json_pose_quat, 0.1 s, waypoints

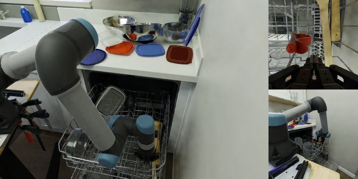R 650 -112 -318, 5 -5 -100, 96 -25 6, 1. Camera 564 -537 521, 4 76 -65, 100 -6 -1
{"arm": {"position": [0.650, -0.112, -0.318], "rotation": [0.037, 0.792, 0.609, 0.004], "gripper": 0.001}}

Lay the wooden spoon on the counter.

{"arm": {"position": [0.661, -0.115, -0.330], "rotation": [0.039, 0.791, 0.611, 0.004], "gripper": 0.000}}
